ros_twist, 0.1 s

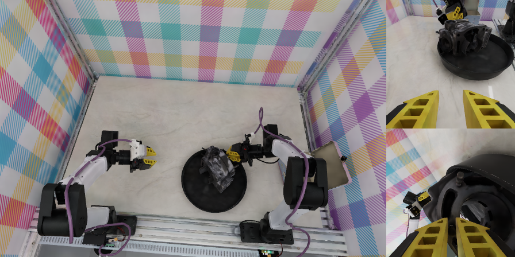R 290 -153 105, 3 91 -41, -48 -35 -81, 8. L 243 153 130, 17 -92 -35, -98 -18 1, 26. Camera -90 -10 1000, 48 1 -88, 5 -100 1

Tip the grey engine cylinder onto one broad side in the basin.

right_twist: {linear: {x: 0.000, y: 0.000, z: 0.000}, angular: {x: -0.01, y: -0.03, z: 0.02}}
right_gripper: {position: 0.000}
left_twist: {linear: {x: 0.000, y: 0.000, z: 0.000}, angular: {x: 0.00, y: 0.00, z: 0.00}}
left_gripper: {position: 0.027}
